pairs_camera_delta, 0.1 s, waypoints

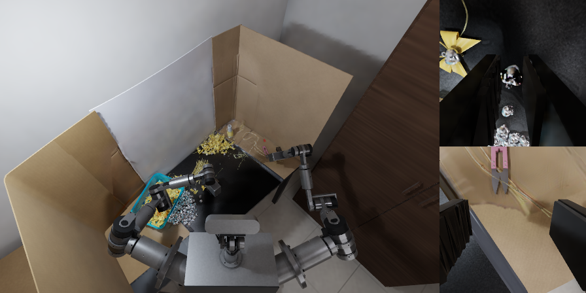R 350 68 1445, -7 15 99, 98 -18 10, 60. L -53 264 1377, 2 54 84, 64 64 -43, 16. Camera 1342, -1 -55 -83

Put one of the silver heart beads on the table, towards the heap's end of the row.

R: position x=+0 y=+0 z=+0 rotation rx=+0.7 ry=+0.1 rz=-0.3 grip=-1 | L: position x=+28 y=-6 z=+4 rotation rx=-0.5 ry=-0.3 rz=+0.0 grip=-16
